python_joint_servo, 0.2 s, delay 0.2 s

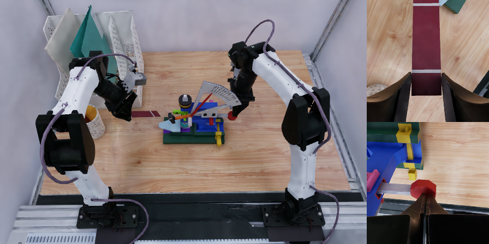R joints 21 118 110 -79 -8 23, 333 -133 136, -2 14 -99, -3 -99 -14, 0. L joints 1 98 87 -72 31 56, 319 248 155, 10 -52 -85, -85 -49 20, 35. Camera -200 51 920, 53 0 -85, -1 -100 -1
right.servo_j([0.373, 2.057, 1.917, -1.386, -0.137, 0.407])
right.gripper.move(0.000)
left.servo_j([0.019, 1.706, 1.512, -1.257, 0.547, 0.979])
left.gripper.move(0.035)

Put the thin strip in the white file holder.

right.servo_j([0.375, 2.074, 1.991, -1.435, -0.134, 0.399])
left.servo_j([-0.058, 1.637, 1.609, -1.090, 0.176, 0.335])
left.gripper.move(0.000)
